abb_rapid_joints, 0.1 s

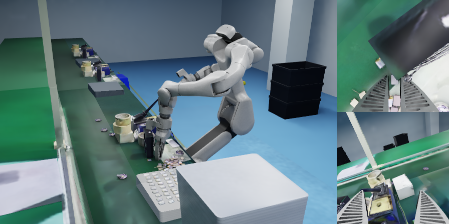R joints -159 18 8 -165 18 -12 16, 296 -265 231, 93 -2 -37, -13 -95 -29, 119. L joints -2 49 91 -102 -101 68 26, 465 150 17, 11 -10 -99, -70 -72 -1, 26. Camera 973 1684 865, -32 -88 -34, -94 35 0
T_ROB_R: MoveAbsJ [-159.1,18.0,7.7,-165.1,18.0,-11.7,16.0], vmax, fine, tool0;
T_ROB_R: g_MoveTo 119.0;
T_ROB_L: MoveAbsJ [-2.0,49.3,90.6,-101.5,-101.4,67.9,25.8], vmax, fine, tool0;
T_ROB_L: g_MoveTo 26.3;

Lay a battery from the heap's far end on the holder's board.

T_ROB_L: MoveAbsJ [-2.2,49.5,90.6,-101.6,-101.7,68.1,26.0], vmax, fine, tool0;
T_ROB_L: g_MoveTo 27.3;
